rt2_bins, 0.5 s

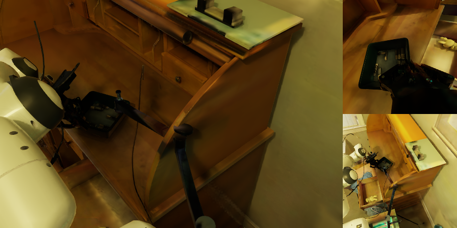R 630 -244 233, -46 -44 -77, -49 85 -20, 7. Camera -191 6 1026, 58 -45 -68, -61 -79 -1

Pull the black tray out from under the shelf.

0 129 129 117 127 128 128 253
